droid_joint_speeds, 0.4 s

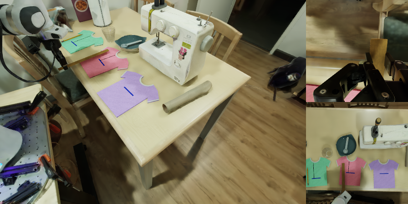R joints 52 22 3 -140 -5 161 48, 268 385 33, -1 -3 -100, -21 98 -2, 25. Camera 351 -428 552, 32 53 -78, 86 -50 1

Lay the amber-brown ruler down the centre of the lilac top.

[-0.13, -0.13, -0.05, -0.25, -0.01, 0.13, -0.15, 1.00]
